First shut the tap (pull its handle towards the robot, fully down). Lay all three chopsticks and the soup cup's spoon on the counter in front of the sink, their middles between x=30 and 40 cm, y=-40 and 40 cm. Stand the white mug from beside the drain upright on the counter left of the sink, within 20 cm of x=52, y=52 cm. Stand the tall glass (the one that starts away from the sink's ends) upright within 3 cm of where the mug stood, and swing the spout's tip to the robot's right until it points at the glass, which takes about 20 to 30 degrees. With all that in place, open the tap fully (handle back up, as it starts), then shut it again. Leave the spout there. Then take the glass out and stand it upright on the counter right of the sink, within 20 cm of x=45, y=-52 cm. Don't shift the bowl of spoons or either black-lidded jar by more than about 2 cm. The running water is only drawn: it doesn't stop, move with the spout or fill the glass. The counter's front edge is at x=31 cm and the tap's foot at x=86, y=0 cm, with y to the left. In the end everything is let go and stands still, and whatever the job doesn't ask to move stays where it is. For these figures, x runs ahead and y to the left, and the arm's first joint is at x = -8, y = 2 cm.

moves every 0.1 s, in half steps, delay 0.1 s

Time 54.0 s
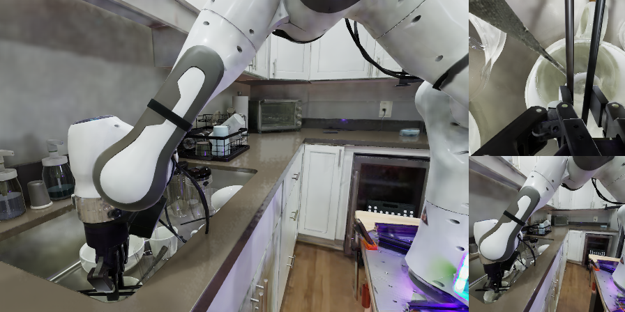C513 R440596352500600500508500400018e533458356

R503502499500500500486
R503502499500500500488
R503502499500500500488
R503502499500500500488
R503502499
R503502499
R503502499
R503502499
R503502499
R503502499
R503502499
R497478501
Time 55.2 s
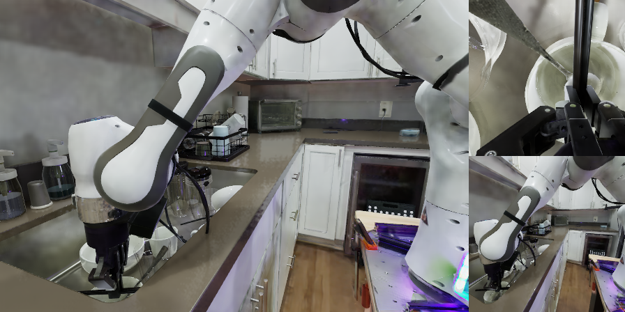C513 R440596352500600500508500400012e533458356

R490452504
R487410505501490498490
R486372507501480498490
R498354504499466497490
R511354500499456497490
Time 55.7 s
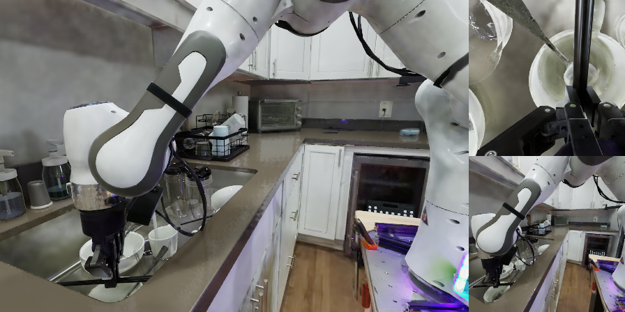C513 R438587352499600501513501401012e535454356

R533370494499448497490
R548388490500446496490
R564408481500444496490
R573420476500446496490
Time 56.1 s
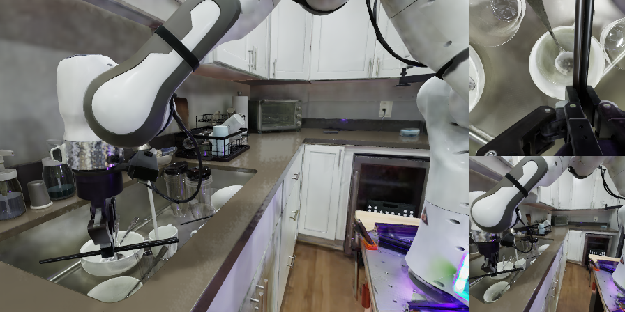C513 R440570350499600501535501406012e543444356

R581434471499446497490
R587440469499448497490
R588444470501448498490
R587444469500450500490
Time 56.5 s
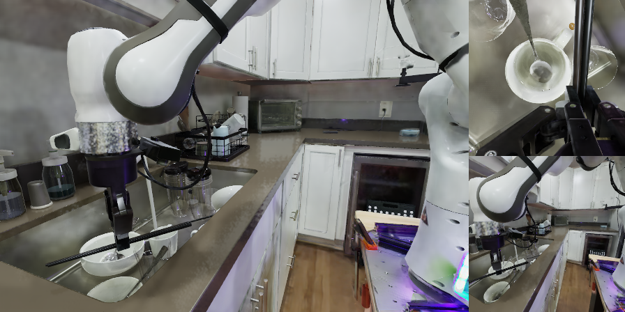C513 R451563344501600500558499419012e551436356

R583446467499450502490
R580446468498450504490
R579456466498450504490
R578464463498450504490
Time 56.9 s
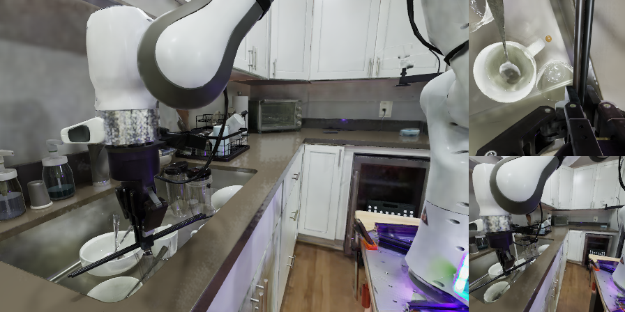C513 R464559338502600501576499435012e560429354

R575482460497450503490
R566494462496456505490
R548498472496466505490
R529506482496476505490
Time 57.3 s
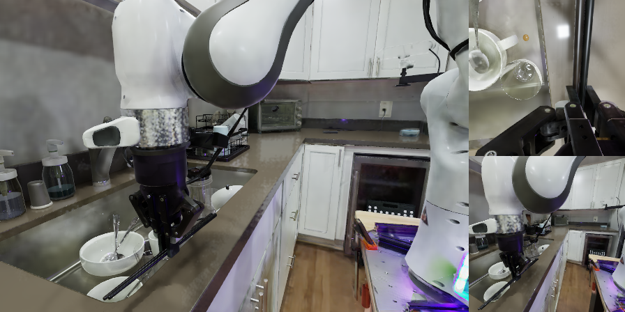C513 R475559332502600502589499455012e568425352

R514510488495482502490
R503512493495486502490
R494506493497490503490
R487506495497494503490
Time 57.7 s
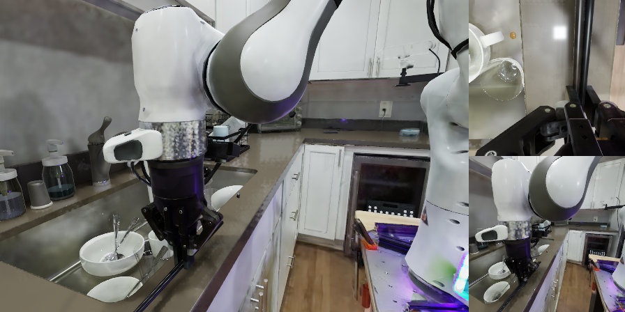C513 R481563331502600502593499462012e569424351

R483506495497496503490
R478508495497496503490
R477510497497496503490
R477512499498496504490
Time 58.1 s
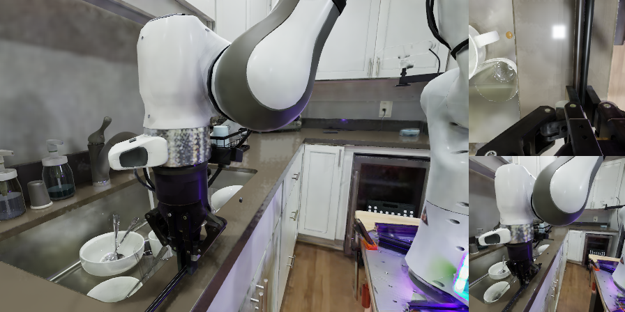C513 R482565330502600501593499463012e569424351

R477512499
R476506501
R476500501
R475496503
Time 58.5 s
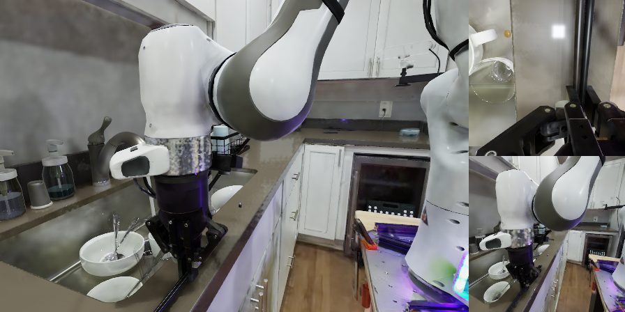C513 R482568330502600501593499464012e567425351

R473492502
R476494501
R480494500
R485498500
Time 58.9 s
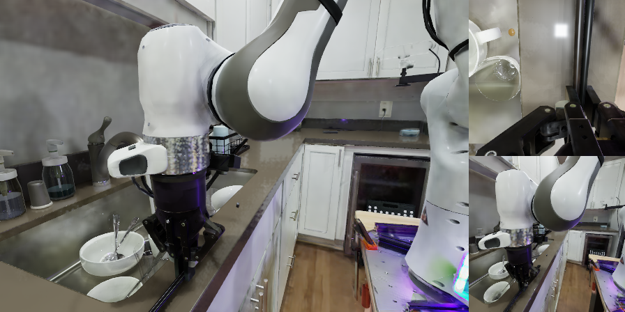C513 R480567330500600501594500465012e567425352

R491500501
hold
hold
hold
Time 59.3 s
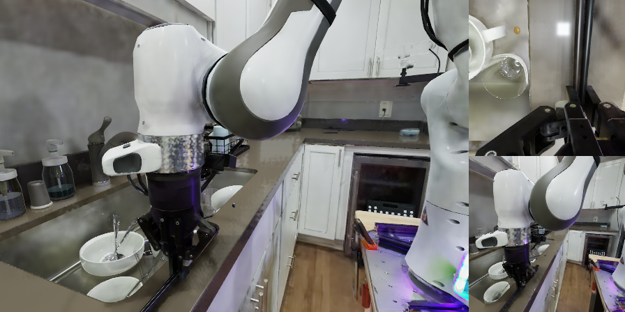C513 R478567330499600500593501464012e566426352

R504498500
R504498500
R504498500
R504498500
R504498500
R504498500
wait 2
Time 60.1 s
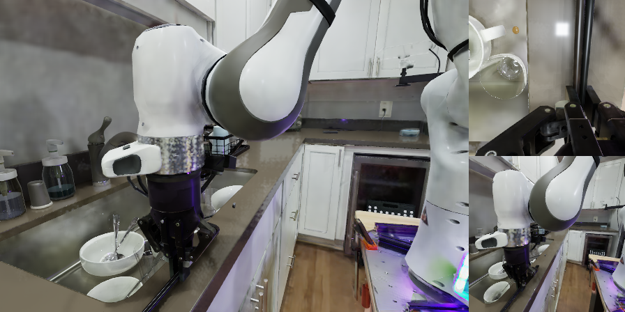C513 R479567330500600500593500464012e565426352

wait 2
R500498500500500500516
R500500500500500500516
R500496500500500500516
R500492500500500500508
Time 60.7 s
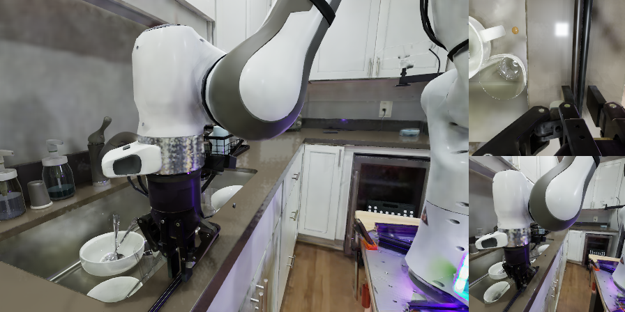C513 R479567330500600500593500464024e566426352

R500468500
R499444502
R486424514503506499500
R474412522506510496500
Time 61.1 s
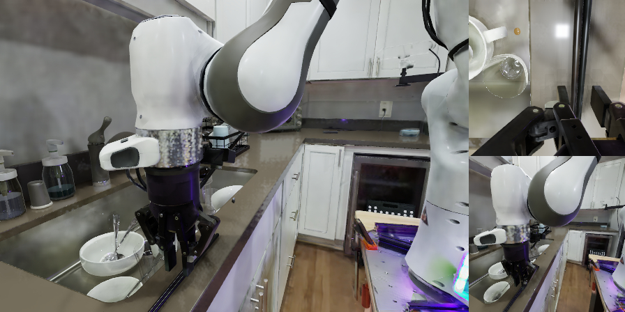C513 R478562331500600502593500464028e568425352

R458430534508516492500
R443454539510520491500
R433484546510522491500
R423508550513522490500
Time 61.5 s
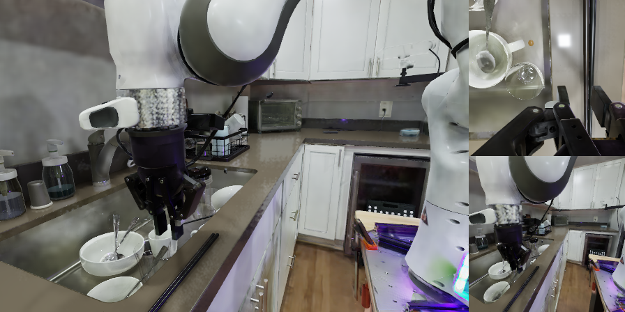C513 R473551336503600507591500458028e570424352

R418528551511522489500
R415540549512522488500
R414552545514522488500
R415558543514522488500
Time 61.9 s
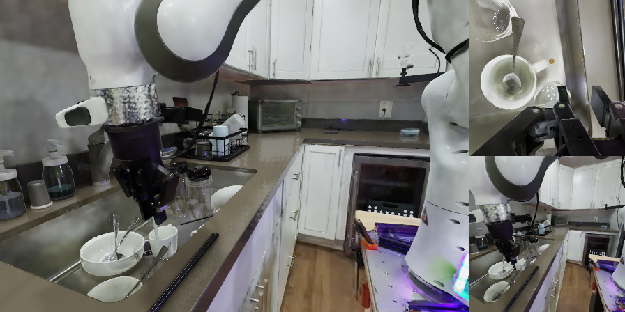C513 R464551346509599514586500448028e562428354

R418566540514522488500
R424570538514520488500
R440558525510514491500
R448558520509512493500
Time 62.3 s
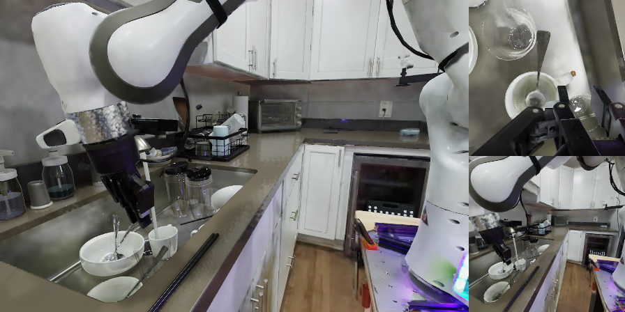C513 R455558354516597519580499440028e550437356

R458554517509510495500
R463552515509510495500
R469546511508508497500
R478544506505504498500
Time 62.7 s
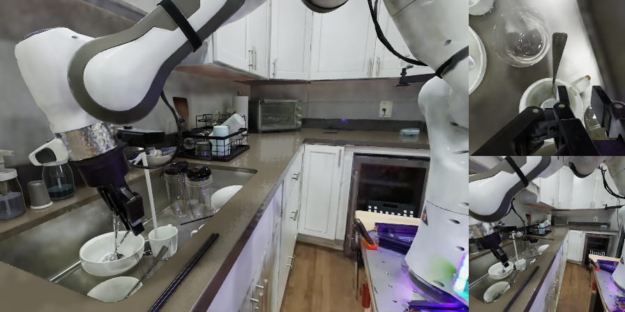C513 R450563357519596522576499435028e543444356

R486540503
R491538501
R494536500
R494536500
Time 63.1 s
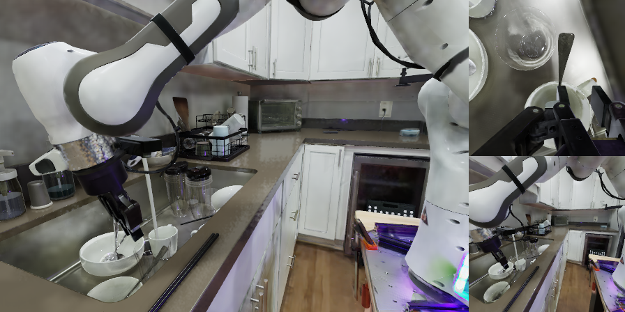C513 R449567359521595522575499434028e541447357

R492536499
R492538499
R491534496
R489528495
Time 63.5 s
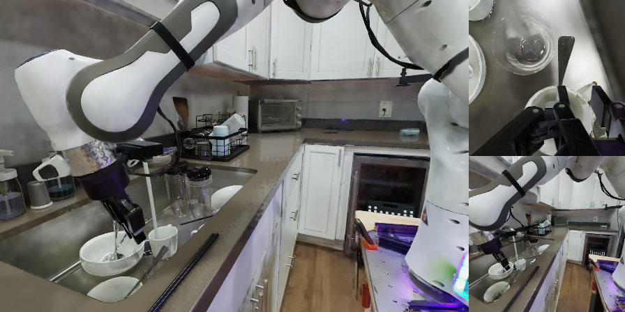C513 R450569360522595523575499434028e540448357

R488524493
R488522493
R488522493
R488520493
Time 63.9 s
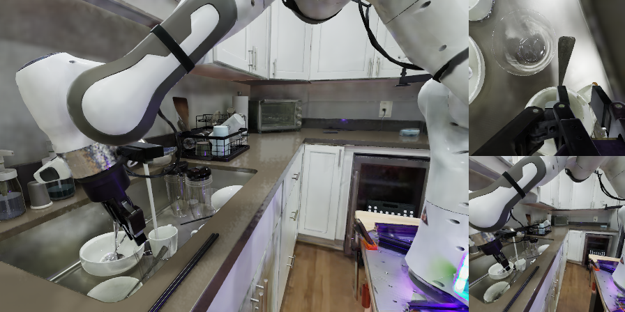C513 R450570360522595523575499434028e540448357

R490520494
R493514495
R494506498
R496500500
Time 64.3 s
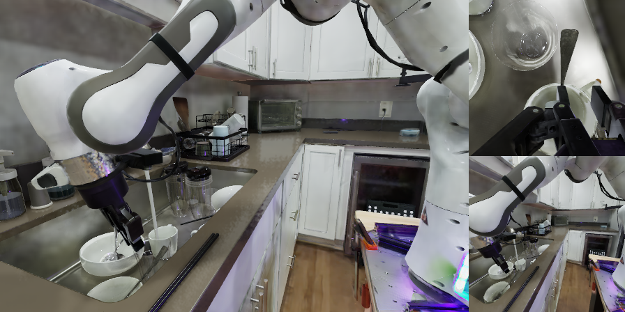C513 R449573359521595523575500434028e539449356

R497496503
hold
hold
hold
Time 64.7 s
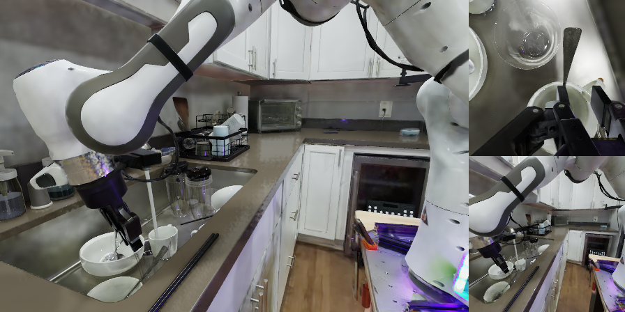C513 R448572359520595523575500434028e538450356

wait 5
R507520503502502496500
R510540506505504493500
R512562512508504490495
R511574515510506491495
R504558512509504493500
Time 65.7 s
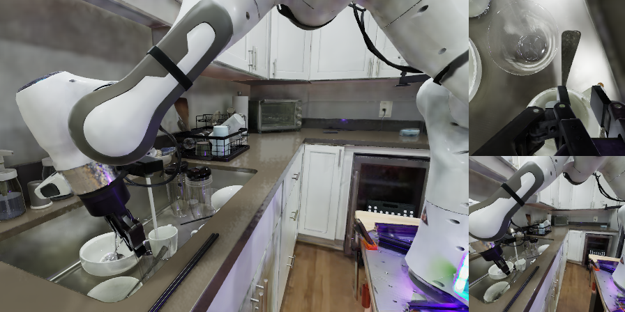C513 R450578360523594524575499433025e537452356

R502550512509504495500
R500542511508504497500
R500536511508502497500
R500530511505502498500
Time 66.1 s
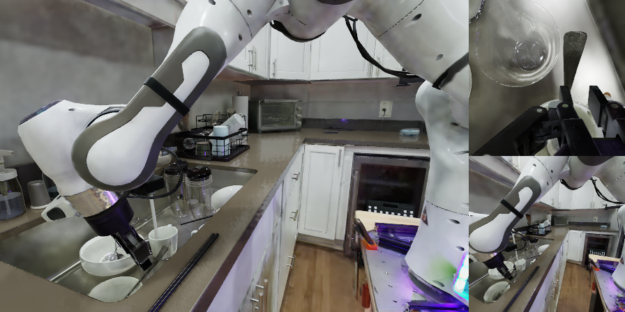C513 R452586361526593527573499432023e533457355

R499526508
R499522508
R499520508
R497520507
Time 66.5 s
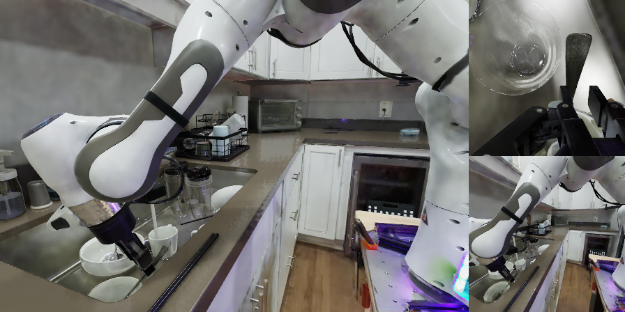C513 R453590363528592527573498432023e532460355

R497520507
R497522507
R496518505
R494512504
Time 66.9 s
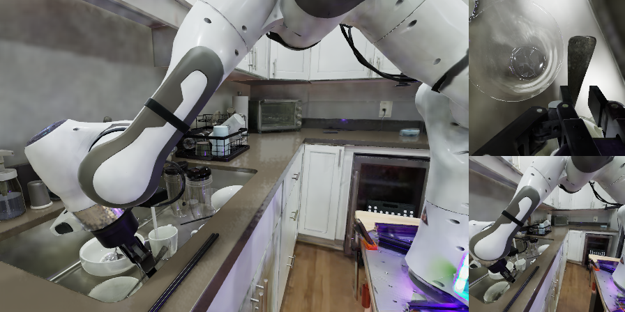C513 R453593364528592528573498432023e531461356

R495508502
R493504501
R493502501
R493502501
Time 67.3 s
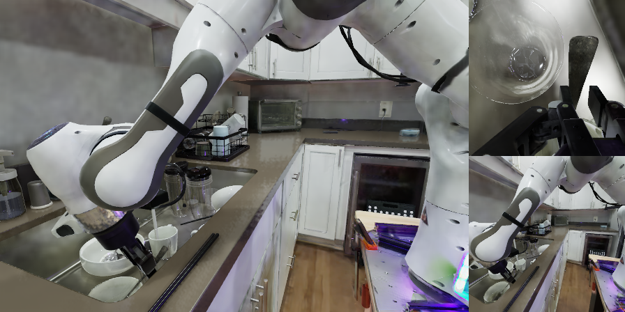C513 R453593364528592528573498432023e531461356

R495502502
R497502501
hold
hold
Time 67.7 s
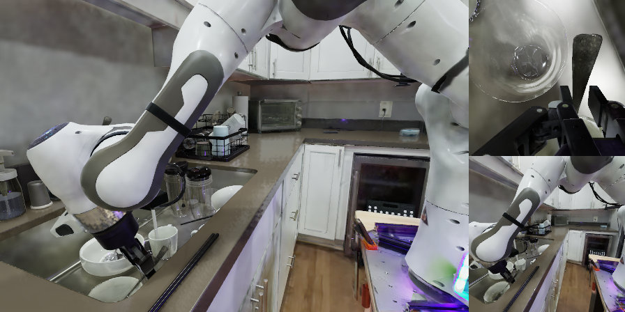C513 R453594364527592528573499432023e531462356

R500502500502500501477
R502502501502500501477
R502502501500500500479
R503502499500500500488
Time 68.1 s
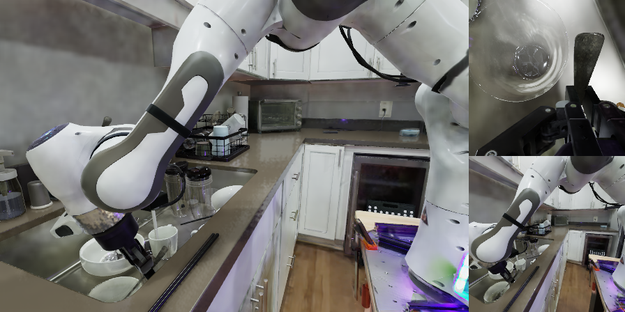C513 R453594364527592529573500432011e531462355

R503502499500500500489
R503502499500500500489
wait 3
R504476500
R506452500
R510408506
R515366511498498499490
R524338530491494501490
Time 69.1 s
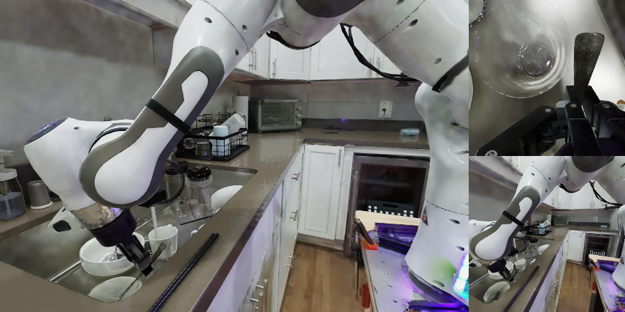C513 R451590365525592529573502431011e532459355

R534328544486488503490
R541372537485490500490
R551390543480488500490
R556404543478486502490
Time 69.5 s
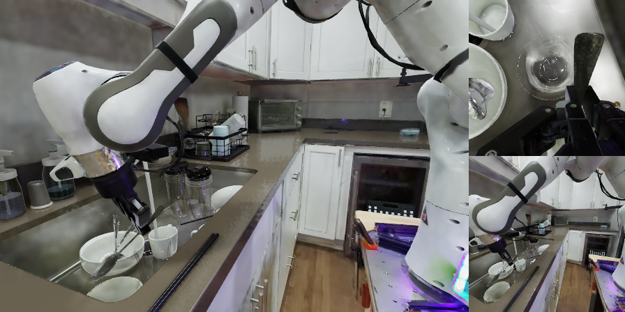C513 R450569372520594528575504434011e541447358

R562416543474482504490
R568422544473482508490
R583436539475482509490
R595448533475482509490
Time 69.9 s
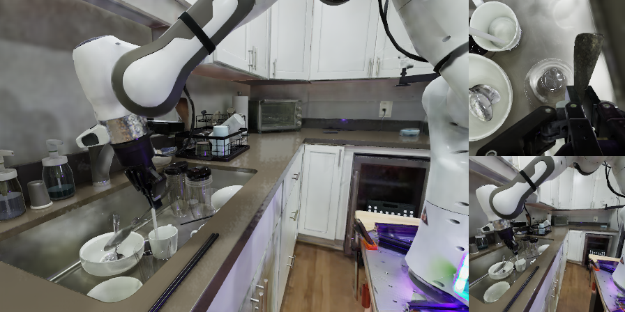C513 R455559380516596521579500439011e550438362

R606462527476482510490
R610470522476482510490
R613476521478482510490
R611476520480482511490
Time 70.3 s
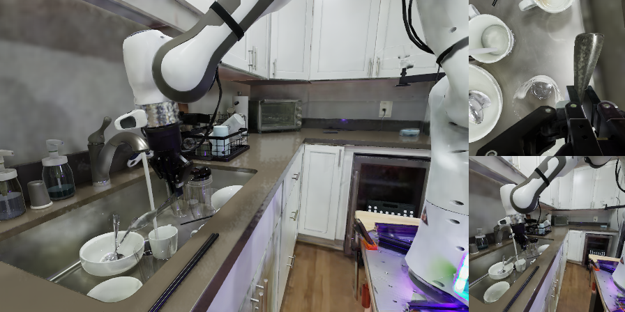C513 R467556387510599512584498445011e561430364

R611476520480482511490
R609476519480482511490
R606476520482484512490
R605476524482484512490
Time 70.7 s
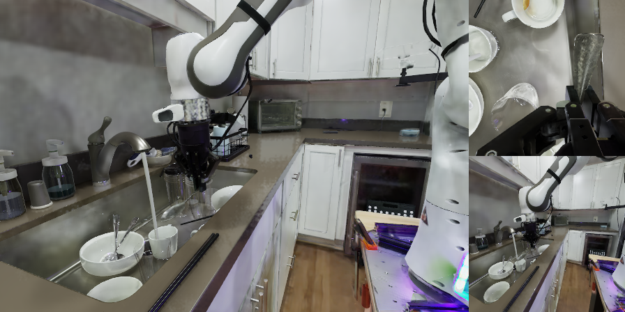C513 R480555393506600504587497451011e572424363

R603482523484484513490
R600488524484482513490
R594504519484482513490
R583516513484484513490
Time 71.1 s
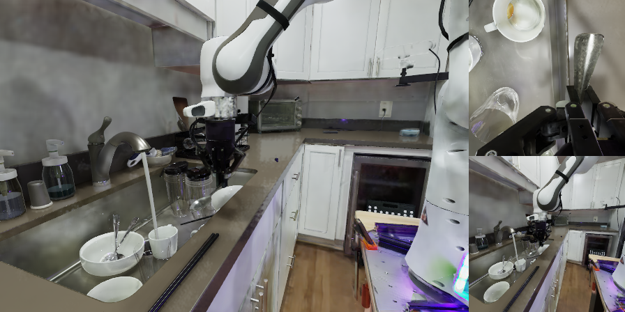C513 R494555398501600496590497458011e581421362

R564516507486488512490
R545522501492490510490
R529522497494492508490
R519522495495492507490
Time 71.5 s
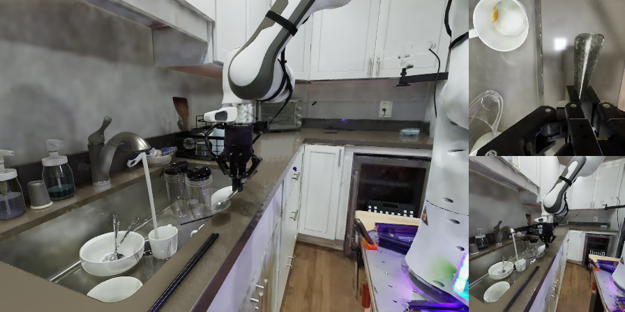C513 R503559400498600491592498462011e584420362

R513516495496494505490
R508516497496496505490
R503516497496496505490
R501518498496496505490
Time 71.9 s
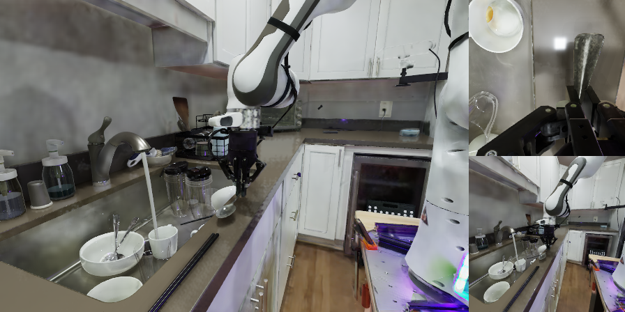C513 R504562400497600490593499463011e583420362

R501520498
R501520498
R501518498
R501512498
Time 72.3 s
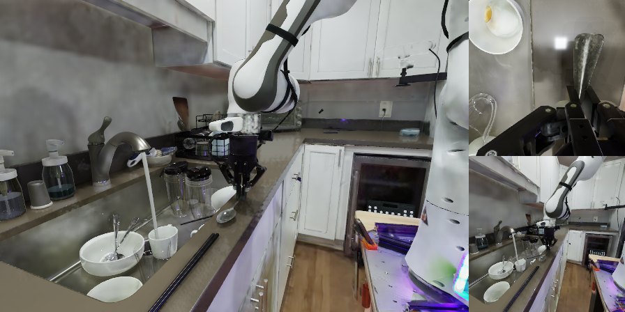C513 R505565400497599490593499464011e581421363

R501506498
hold
hold
hold
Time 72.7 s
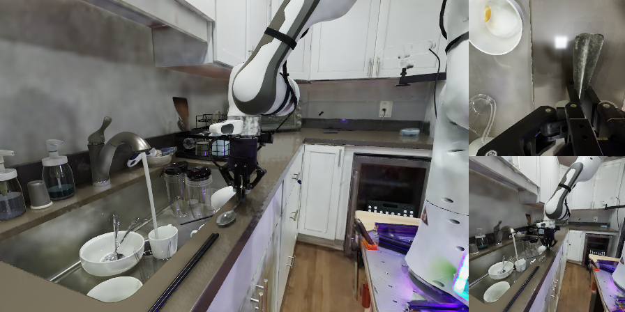C513 R505567400496599490593500464011e580421364

hold
hold
hold
R499498497
